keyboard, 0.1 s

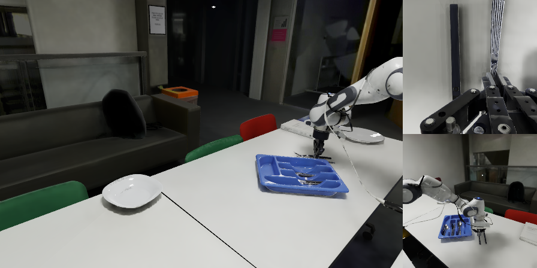R 616 597 1214, 0 100 0, -17 0 -99, 7. Camera 615, 1 37 93, 100 -3 0

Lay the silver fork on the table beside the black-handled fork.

> z13
